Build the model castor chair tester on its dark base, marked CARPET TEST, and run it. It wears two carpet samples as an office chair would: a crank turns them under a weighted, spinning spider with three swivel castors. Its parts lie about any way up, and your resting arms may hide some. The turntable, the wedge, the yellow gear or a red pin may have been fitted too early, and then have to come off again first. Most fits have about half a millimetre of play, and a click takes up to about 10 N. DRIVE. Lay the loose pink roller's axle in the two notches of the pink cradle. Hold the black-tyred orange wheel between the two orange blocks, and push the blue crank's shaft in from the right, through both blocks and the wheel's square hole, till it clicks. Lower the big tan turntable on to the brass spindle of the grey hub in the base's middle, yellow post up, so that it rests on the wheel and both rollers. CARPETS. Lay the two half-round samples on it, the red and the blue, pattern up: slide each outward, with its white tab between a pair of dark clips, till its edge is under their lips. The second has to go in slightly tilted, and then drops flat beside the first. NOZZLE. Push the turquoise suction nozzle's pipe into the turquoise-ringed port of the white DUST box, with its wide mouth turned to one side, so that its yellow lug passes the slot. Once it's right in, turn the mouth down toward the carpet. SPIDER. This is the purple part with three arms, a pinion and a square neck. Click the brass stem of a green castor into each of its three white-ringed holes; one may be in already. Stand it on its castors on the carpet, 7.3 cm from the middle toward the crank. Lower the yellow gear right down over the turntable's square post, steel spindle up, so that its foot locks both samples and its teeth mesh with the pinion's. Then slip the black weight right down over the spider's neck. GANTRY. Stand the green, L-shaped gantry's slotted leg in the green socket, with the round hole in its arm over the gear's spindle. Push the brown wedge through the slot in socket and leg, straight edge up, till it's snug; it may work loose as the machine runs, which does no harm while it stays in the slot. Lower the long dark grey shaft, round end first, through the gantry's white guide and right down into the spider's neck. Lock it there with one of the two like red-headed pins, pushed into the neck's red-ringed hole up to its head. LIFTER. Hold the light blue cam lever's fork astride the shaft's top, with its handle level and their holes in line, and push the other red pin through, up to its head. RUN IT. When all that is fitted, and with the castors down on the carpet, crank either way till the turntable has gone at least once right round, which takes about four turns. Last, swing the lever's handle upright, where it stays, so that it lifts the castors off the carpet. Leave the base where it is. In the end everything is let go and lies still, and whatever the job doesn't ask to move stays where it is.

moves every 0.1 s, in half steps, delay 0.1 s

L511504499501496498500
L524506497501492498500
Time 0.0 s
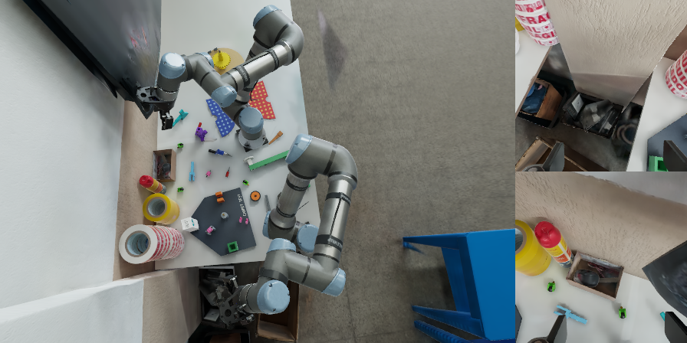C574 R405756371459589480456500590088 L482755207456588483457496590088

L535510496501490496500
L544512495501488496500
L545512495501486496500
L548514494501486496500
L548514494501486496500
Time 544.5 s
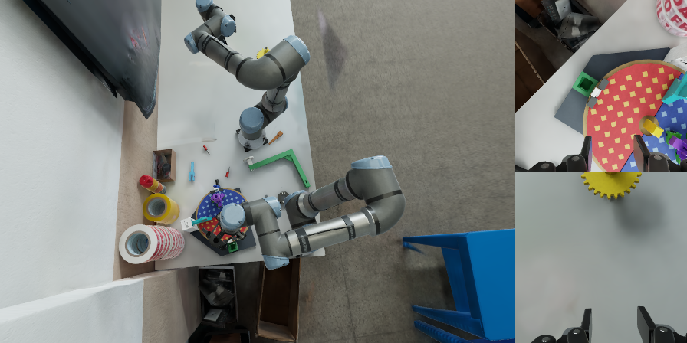C574 R463809501519598506534499406045 L478790267489599493422496562041

R538506525501512498500 L515494465503484499500
R540506525503512499500 L515496465503484499500
R543506524503512499500 L515496465503484499500
R543506524503514499500 L516498463503484497500
R545508525501514498500 L516498463503484497500
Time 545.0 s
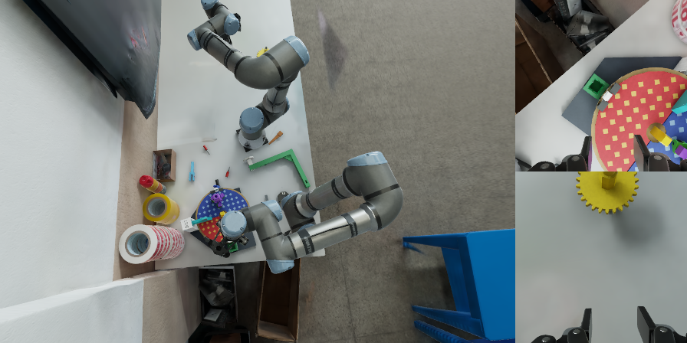C574 R468810504520598505528499404045 L480789262490599493417496556041

R545508525501514498500 L516498463503484497500
R545508525501514498500 L516498463503484499500
R541506523501512498500 L515498465503484499500
R541506521501512498500 L515498465503484499500
R542506520503512499500 L515500465503484499500
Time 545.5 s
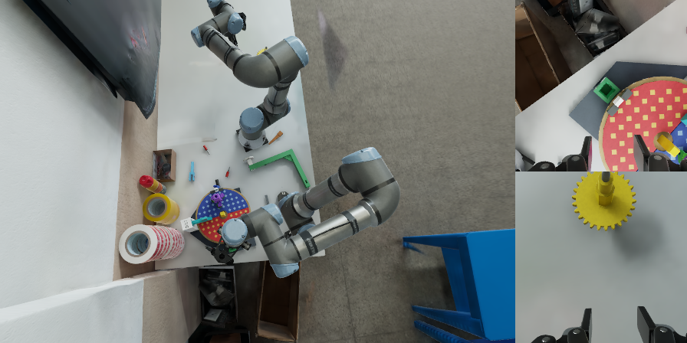C574 R475812508521598503521499402045 L483789256492600494413496549041

R544506520503512499500 L517502466503484497500
R545506518503514499500 L518502464503484497500
R547508519501514498500 L518502464503484497500
R547508519501514498500 L518502464503484497500
R547508519500514500500 L516502463503484499500
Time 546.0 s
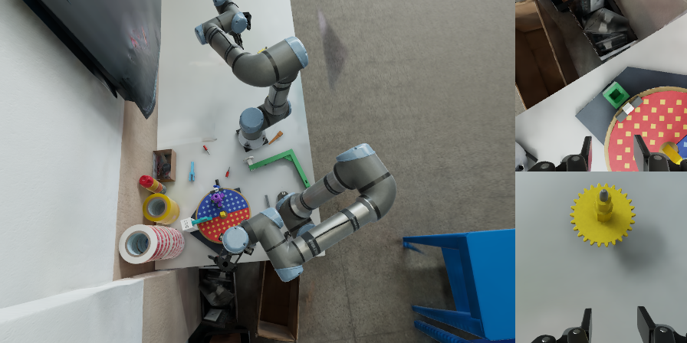C574 R482813511523597502514499401045 L485789251494600495409497541041

R543506518500512500500 L515502465503486499500
R545506516500512500500 L515502465503484499500
R543506516501512498500 L515504465503484499500
R546506514501512498500 L517504466503484497500
R546508514501512498500 L517504466503484497500
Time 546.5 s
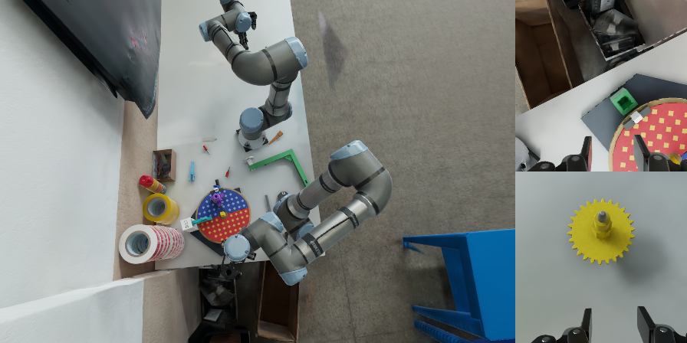C574 R489814513523597501508499400045 L487789245495600496406497534041

R548508515503512499500 L517504466503484497500
R548508515503512499500 L518504464503484497500
R548508515503512499500 L516504463503484497500
R546508512501512498500 L515504465503484499500
R543508511501512498500 L515506467503486499500
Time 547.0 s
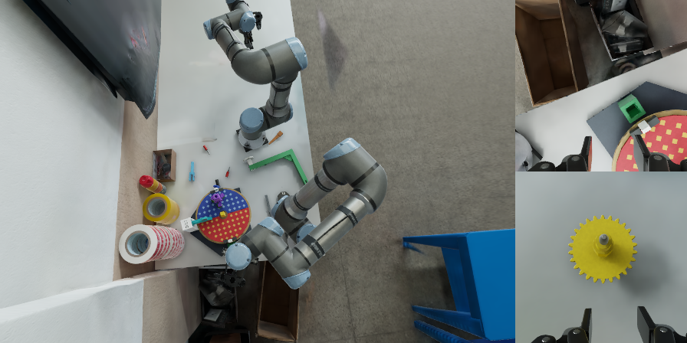C574 R495816515524597500502499400045 L490790240497600497403498526041

R541506511501512498500 L513506471503486499500
R537504509501510498500 L513506473503488499500
R533504508500510500500 L512506476503490499500
R531504508500508500500 L511504478503490499500
R527504506500508500500 L508504480503492499500
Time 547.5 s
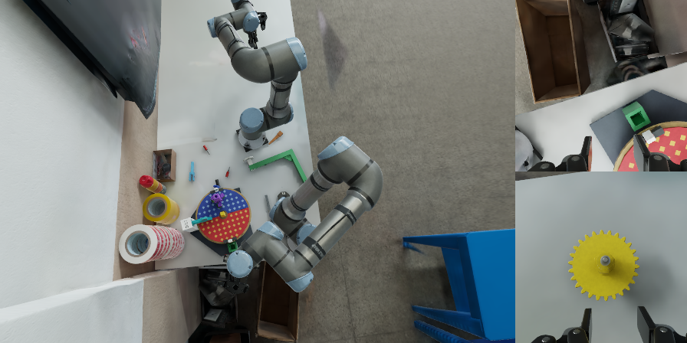C574 R501817516525597498496499400045 L492791236498600498402498519041

R525502506500506500500 L508504482503492499500
R523502505 L508504482503492499500
R520502504502506501500 L507504483503492499500
R519502506 L507504485501494498500
R517502505 L506504487
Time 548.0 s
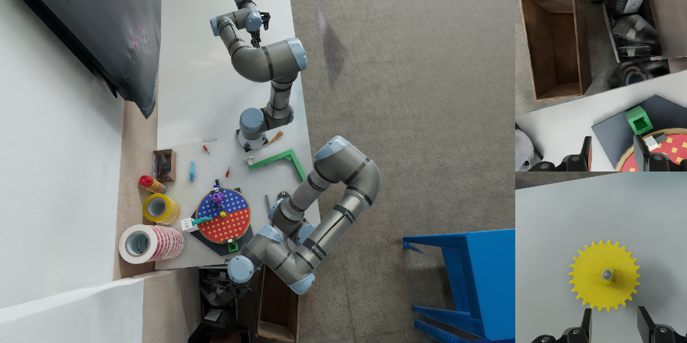C574 R505817516525597497493499400045 L493791233499600499401499515041

R516502503501504498500 L506502489501496498500
R514502502 L506502489
R514502502 L506502489500496500500
R512502502 L505502491500496500500
R512502502500504500500 L503502490
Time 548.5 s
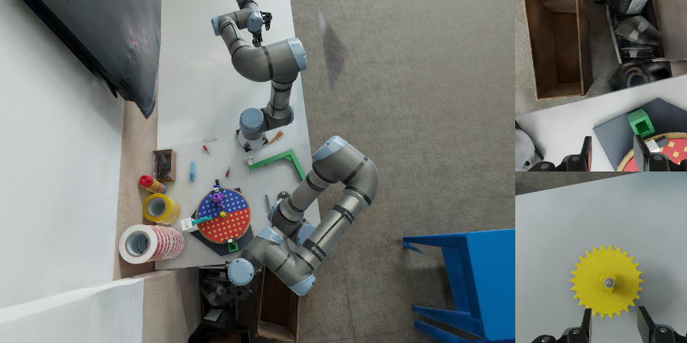C574 R507818517525597497492499400045 L494792232499600499401499513041

R510500503 L502502492500496500500
R510500503 L502502492
R510500503 L502502492502496501500
R508500502 L502502492
R507500504500502500500 L502502492503496499500
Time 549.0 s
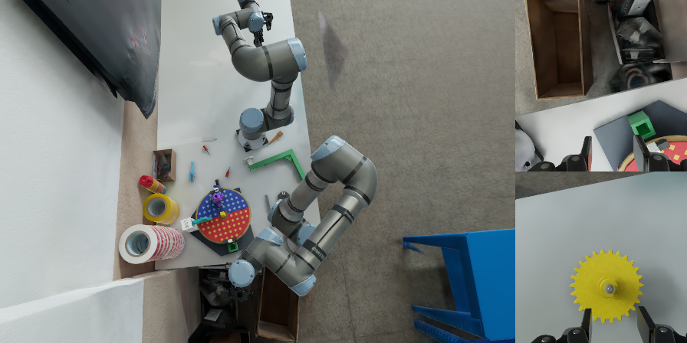C574 R509818517525597497490499400045 L494792231499600499401499511041

R507500504 L504502493
R507500504500504500500 L504502493
R510500503 L502500492500496500500
R508500502 L502500492
R506500502 L502500494
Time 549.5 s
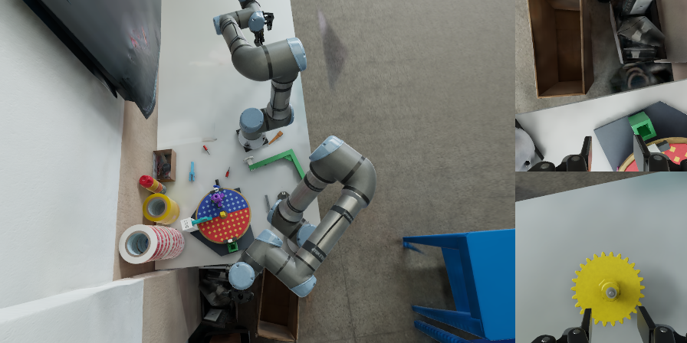C574 R510818517525597496489499401045 L495792230500600501400500510041

R504500501 L501500496
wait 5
R502512501
R506524500
R509534499
R511542497
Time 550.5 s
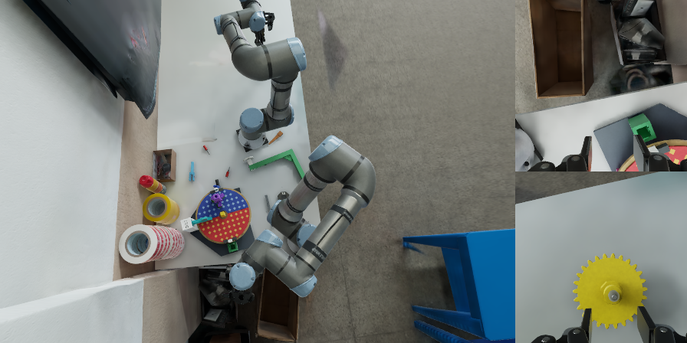C574 R511819518525597497488500401045 L495792229499600500400499509041

R511540497
R511540497501500498500
R511538497
R511536497
R511534497
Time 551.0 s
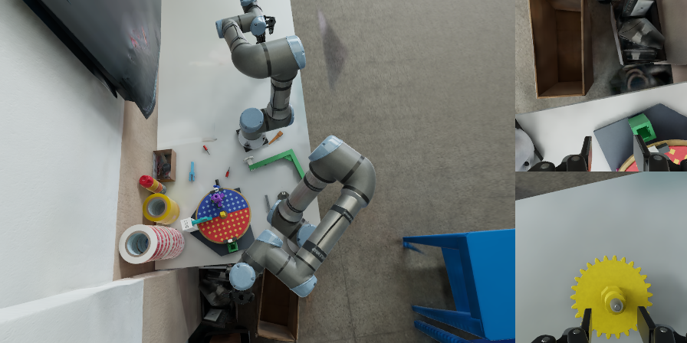C574 R512824518525597497488500401045 L495792229499600500400499509041

R509532497
R509530497
R508524496
R508522496
R508520496
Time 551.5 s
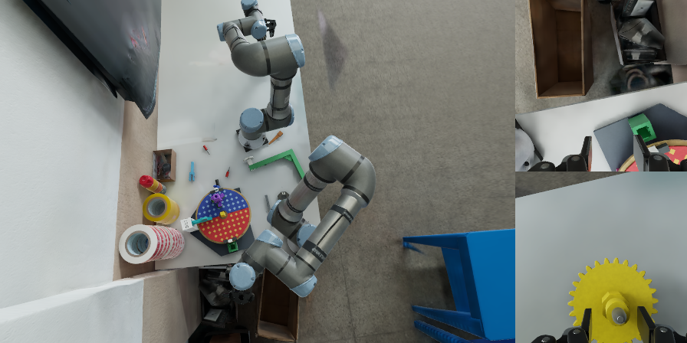C574 R513829518526597497488500401045 L495792229499600500400499509041

R508520496
R506518495
R505518497
R505516497
R505516497
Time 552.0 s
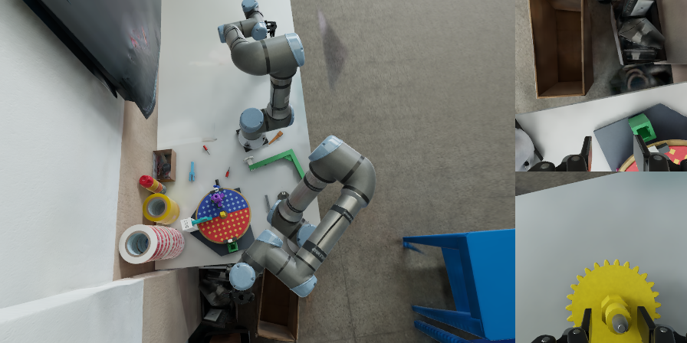C574 R514832517526597497488500401045 L495792229499600500400499509041

R505514497
R505514497
R505512497
R503510497
R503510497
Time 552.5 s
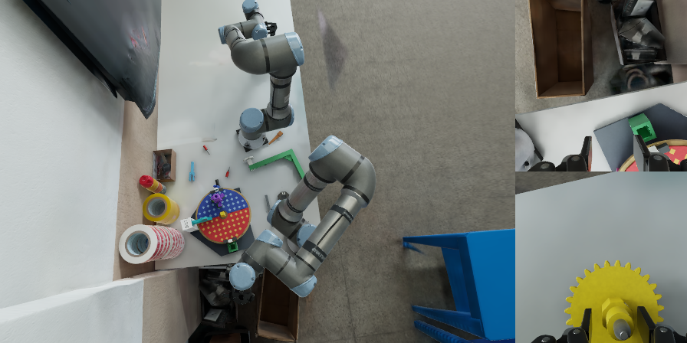C574 R514834517526597497488500401045 L495792229499600500400499509041

R503510497
R503510497
R505510497
R505510497
R505510497
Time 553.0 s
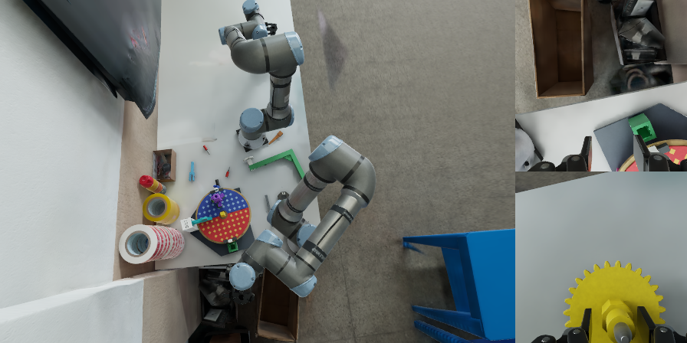C574 R515835517526597497488500401045 L495792229499600500400499509041

R503510497
R503510497
R503508497
R503506497
R503504497
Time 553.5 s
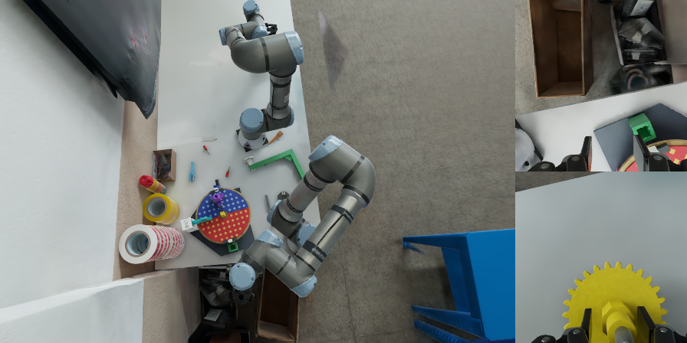C574 R515836517526597497488500401045 L495792229499600500400499509041

R503504497500500500460
R503504497500500500460
R501502498500500500460
hold
R500500500500500500463
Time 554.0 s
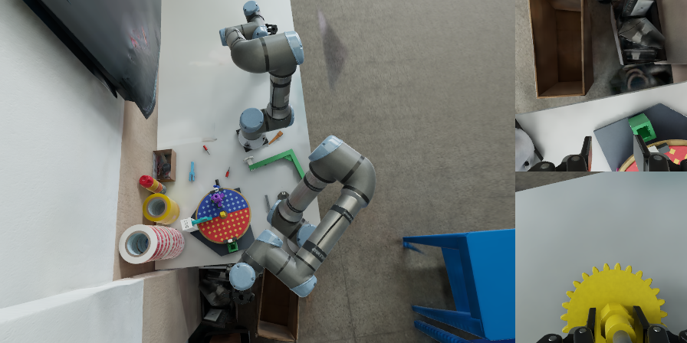C574 R515836517526597497488500401033 L495792229499600500400499509041

R500500500500500500471
R500500500500500500472
R500500500500500500472
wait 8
R498470499
R498440499
R473416494501498503490
R446398491505498506490
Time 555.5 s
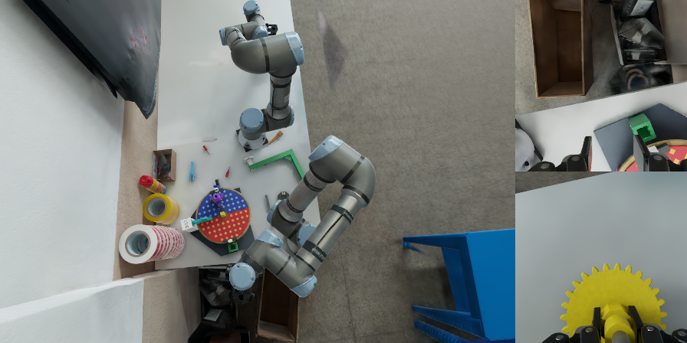C574 R515836516526597497488500401029 L495792229499600500400499509041

R437412487506496508490
R436432484506498508490
R442450484504498508490
R448462486505498506490
R450470486505498506490
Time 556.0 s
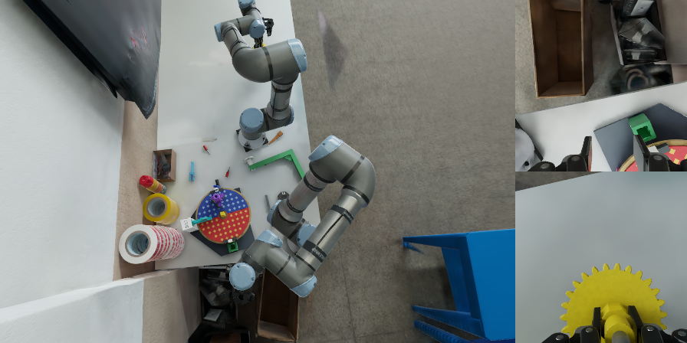C574 R509824515523597499489501401029 L495792229499600500400499509041

R452472487505498506490
R452474485505498506490
R456478486503498505490
R457478484503498505490
R457480482502498507490
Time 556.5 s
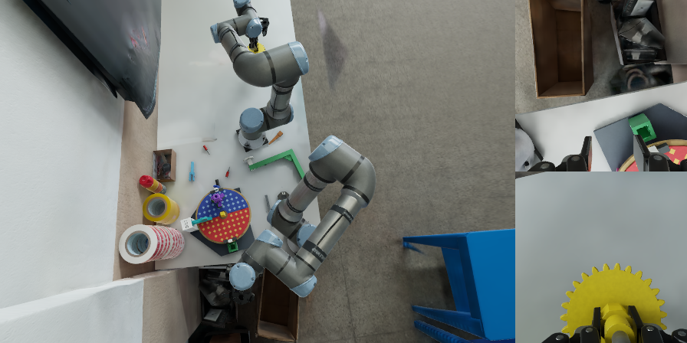C574 R501819512521598501490503401029 L495792229499600500400499509041

R456480480502498507490
R456480480502498507490
R457480478503498505490
R457480478503498505490
R457480478503498505490
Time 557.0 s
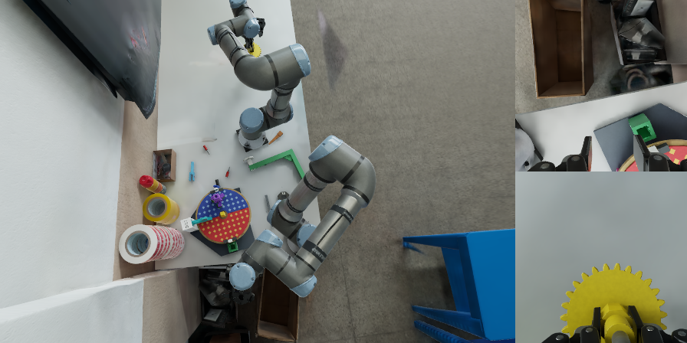C574 R495817510518598502491504400029 L495792229499600500400499509041

R457480478503498505490
R459480479503498505490
R459480477502498507490
R458480474502498507490
R458480472500498506490
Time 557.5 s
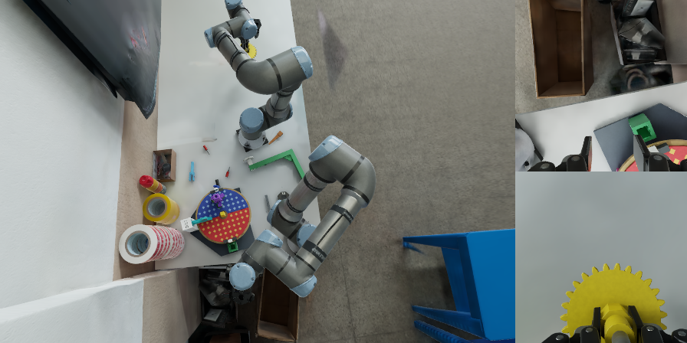C574 R489814506515599504492505400029 L495792229499600500400499509041

R458480472
R458482472501498504490
R458482472
R460482473503498505490
R461482471503498505490
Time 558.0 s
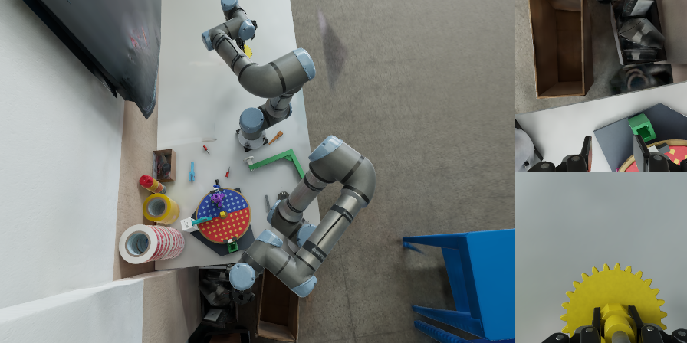C574 R483812502513599504493505400029 L495792229499600500400499509041

R463482472502498507490
R463482470500498506490
R462482467500498506490
R462482467
R462482467501498504490
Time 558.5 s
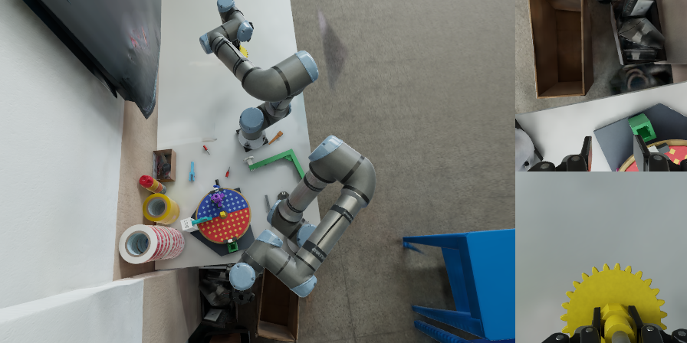C574 R478810499510599505494505400029 L495792229499600500400499509041

R462482467
R464484468501498504490
R467484466
R467484466501496504490
R467484465501496504490
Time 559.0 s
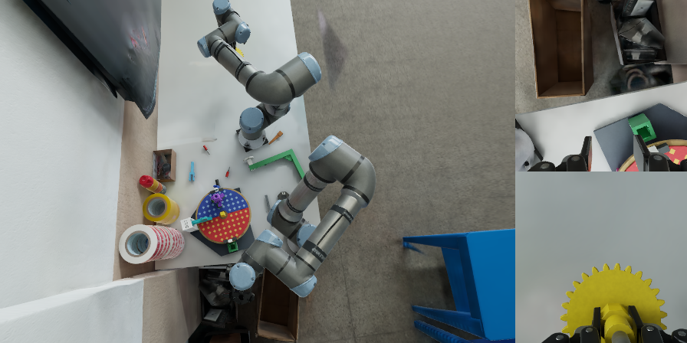C574 R472807493508600505495506400029 L495792229499600500400499509041

R465484464500496506490
R466484462500498506490
R466484462
R466484462501498504490
R467484465
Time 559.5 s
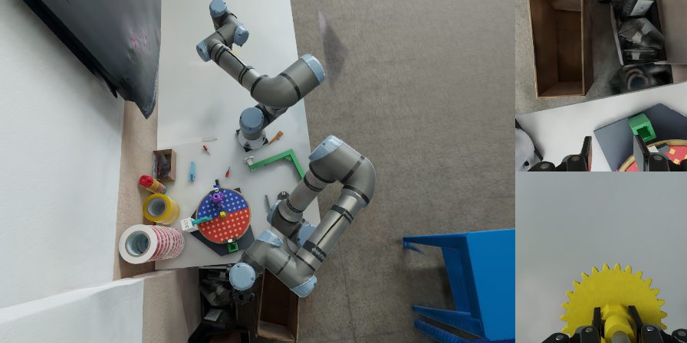C574 R468805489506600505496506400029 L495792229499600500400499509041

R470484463501498504490
R470484463
R470486461499498504490
R471486459499498504490
R471486459499498504490
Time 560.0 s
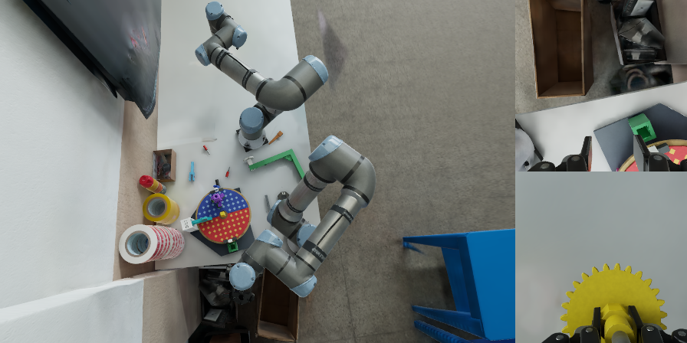C574 R463803483504600506497506400029 L495792229499600500400499509041

R471486459498498506490
R471486459500498506490
R471486459
R473486460501498504490
R473486458
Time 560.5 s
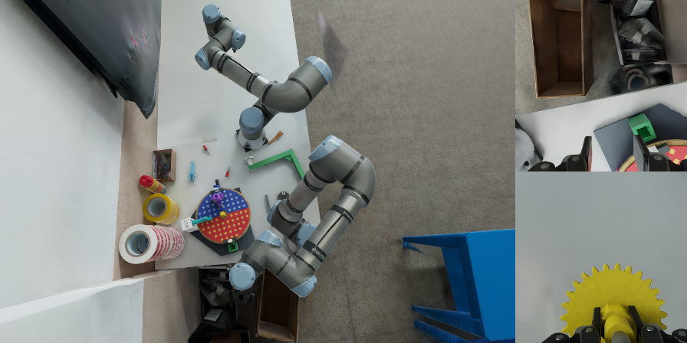C574 R459801477502600505498505400029 L495792229499600500400499509041

R473486458499496504490
R474486456
R474486456
R474486456499498504490
R474486456
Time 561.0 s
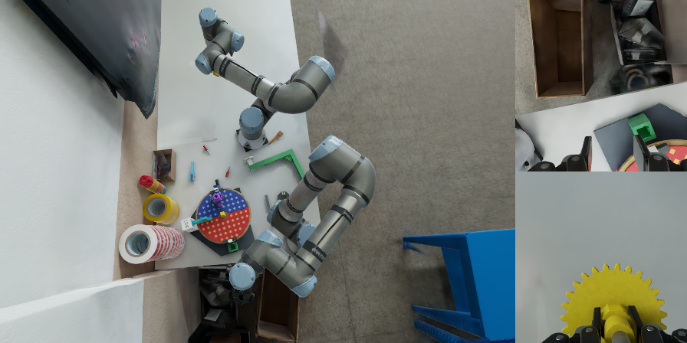C574 R455800471500600505500505400029 L495792229499600500400499509041

R475486459499498504490
R476488457
R478488457499498504490
R478488455
R478488455499496504490
